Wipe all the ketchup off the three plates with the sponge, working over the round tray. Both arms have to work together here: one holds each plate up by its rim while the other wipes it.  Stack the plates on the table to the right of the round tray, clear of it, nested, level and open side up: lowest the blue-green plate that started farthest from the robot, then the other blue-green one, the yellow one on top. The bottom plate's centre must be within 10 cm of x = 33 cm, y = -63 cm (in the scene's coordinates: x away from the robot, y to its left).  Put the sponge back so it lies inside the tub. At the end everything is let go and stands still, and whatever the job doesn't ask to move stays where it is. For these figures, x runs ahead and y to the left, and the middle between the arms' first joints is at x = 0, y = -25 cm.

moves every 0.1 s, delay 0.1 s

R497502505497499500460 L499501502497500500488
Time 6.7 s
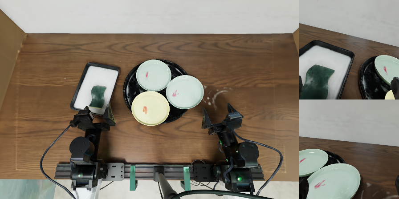C571 R565646294485507599599494516093 L449651296502513599597477501092

R495504510493499500460 L499503504493500500488
R488510523484497501461 L497504509485501501493
R484507533479497501478 L495497513481501501500
R481503542476497501490 L495491518477502501500
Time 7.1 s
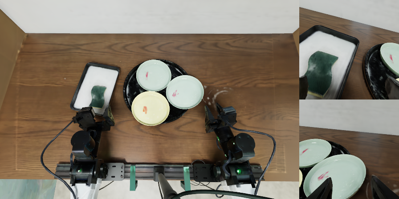C571 R561652298481522596598497521037 L448657297501530595597477506080

R480502547475497502500 L496492520475504502500
R479500551476497503500 L496494522474504502500
R477501552475496503500 L495493523475504502500
R475504551474496503500 L494492524476504502500
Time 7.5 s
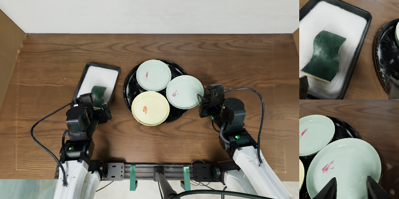C571 R555659312477556580597505524032 L446661302502564577597481513080

R472501552475495504500 L493493525476504503500
R470501553475494505500 L493494526476504503500
R469502554475494506500 L491494528476504503500
R468503554476494506500 L490496528476503503500
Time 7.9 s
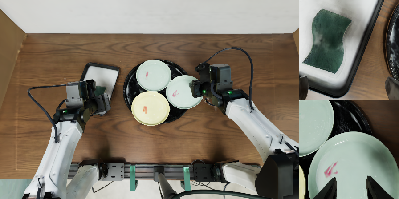C571 R549665327475582552596514524032 L445665307503589546598488516080

R466505555476494507500 L489497529475503503500
R467505553477494507500 L488498528476502503500
R468506551478494507500 L488499528478502503500
R473503540485495506500 L490498524485502503500
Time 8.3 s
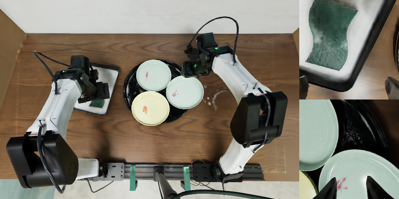C571 R542669343472594518595524521032 L444667313503599511598495517080

R477502532492496506500 L491498520491502503500
R484498518497497505500 L493496513497501502500
R488497512501497504500 L495495510
R491497506502497503500 L496495507
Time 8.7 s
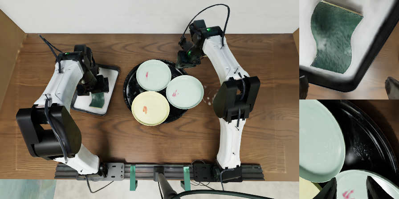C571 R537671352469595506594530519032 L442668317502600498599498517080

R492498503501497503500 L496495507
R492499503501498503500 L496495507
R492499503501498503500 L496495507
R493500502 L497497505
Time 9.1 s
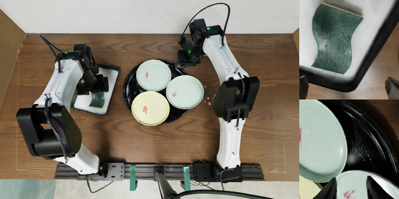C571 R537670352468594506593531520032 L442667317502600498599499516080

R495501502 L497499502
R498501502 L498500501
hold
hold
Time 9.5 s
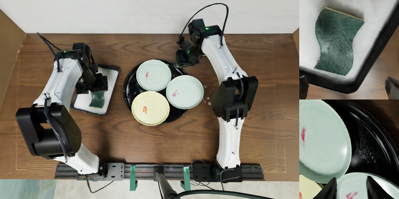C571 R535671352466594505592532521032 L441667318501600499599499516080

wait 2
R498507502 L491511501500501500500
R494514502502500500500 L482523502
R493520500 L477532500
R491530493498500500500 L487538493497502500500
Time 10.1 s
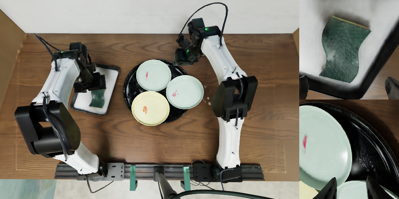C571 R534672355465593510592532523032 L437670321501600502599499517080

R490532494499501500500 L497539489496503500500
R494527490497502500500 L503528489496503499500
R496522490496502500500 L503525489496502499500
R496520493496502500500 L503524492
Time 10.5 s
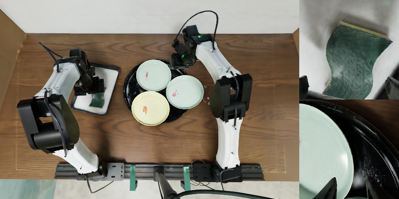C571 R530680355464593512591532526032 L434679321500600501599499515080

R496520494496502500500 L503525491497500499500
R496523492495502499500 L503524489496500499500
R497522491495502499500 L503520489497500499500
R498520491495502499500 L503518490497500499500
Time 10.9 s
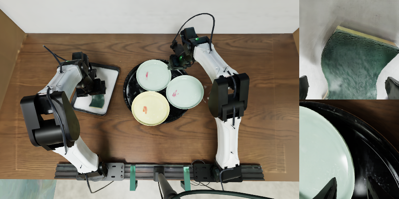C571 R529683356464592513591532526032 L434684321500600501599499514080

R499519491495502499500 L503517490497500499500
R499519491495503499500 L503518490497500499500
R499520491495502499500 L504518489497500499500
R500517491495502499500 L503515489497500499500
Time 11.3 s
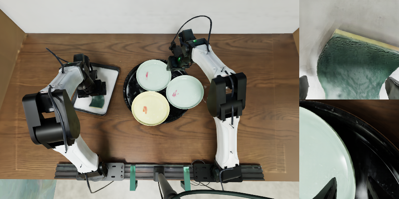C571 R527686357463592512591533526032 L434687321500600501599499514080

R501514491495502499500 L503512489497500499500
R502511491496502499500 L503509490
R501510492496502499500 L503509490
R502510491496502499500 L503509490
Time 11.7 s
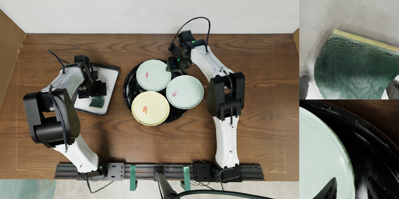C571 R527687356464592512591533526032 L434688321500600501599499514080

R502509491496502499500 L503509490
R501508493497502499500 L503506492
R501503497 L502503496
L501501499
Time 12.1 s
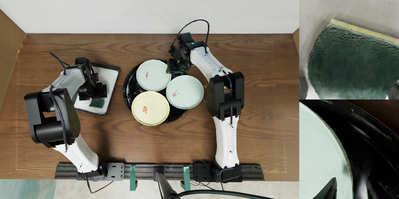C571 R527690354464593509591533523032 L434690319501600499599499514080

L501501500
hold
hold
hold
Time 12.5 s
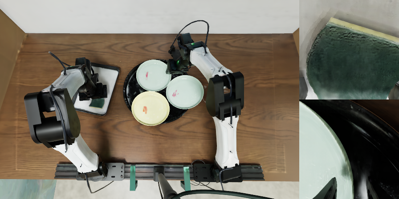C571 R527690354464593509592533523032 L434690318501600499599499514080

hold
R501499501500500499468 L501500500500500500460
R501499501500500499468 L501500500500500500460
R501498501501500500492 L501500500500500500460
L500500500500500500460
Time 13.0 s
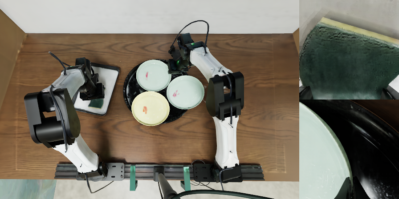C571 R527690354464593509592533522004 L434690318501600499599499514054

L500500500500500500460
L500500500500500500460
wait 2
R500496501 L500491500
R500493501 L500483500
R499484503504500501498 L500460502
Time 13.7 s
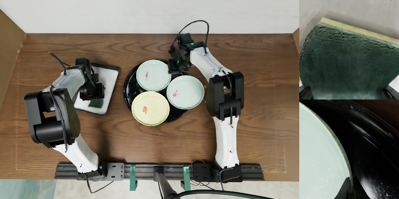C571 R527690354464593509592533522004 L434690318501600498599499515054

R499475506506500501498 L499438505
R499462506506500501498 L504424516508500501490
R498450507507500502498 L511419524512501501490
R499442498506504501498 L532433524511502499490
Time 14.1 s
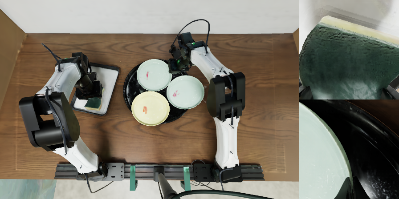C571 R528688354466593510592532522004 L435677315502599490599499515054

R500437491506508500498 L552449523509503497490
R506443467502517496498 L571463522507503495490
R511457445497525492498 L580469521506502492490
R514469437494530490498 L585476521504501491490
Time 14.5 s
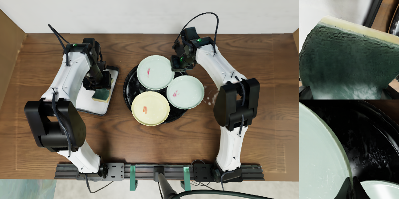C571 R530673346471594515595527515004 L452664320503600495600498507054

R516473440495532490498 L587482518502500490490
R515479456497528492498 L587484517501500490490
R513483469498523494498 L587483516500500490490
R508489486499515496498 L585482517501500490490
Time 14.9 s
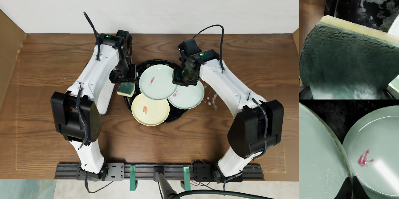C571 R533666327484598515598518489004 L480660326509599495600491501054

R505494493499509498498 L584482516501500490490
R502494498500505500498 L566484511501499492490
R500494497 L549486508501498493490
R500494498 L527488505500497495490
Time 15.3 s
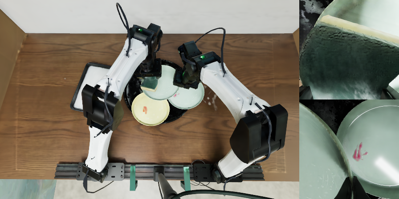C571 R535665325488598515597515480004 L504658330515599494599484498054

R500494498 L514489504501498495490
R500494498 L508490501501499496490
R499495499 L507490500501499497490
R499496499 L506490500501499497490
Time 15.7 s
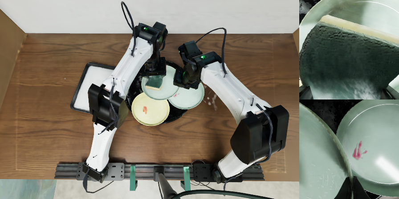C571 R535664325488598516596515478004 L508658331517598493599483500054

L506490501502500497490
L505492500502500497490
L504493500
L503494499
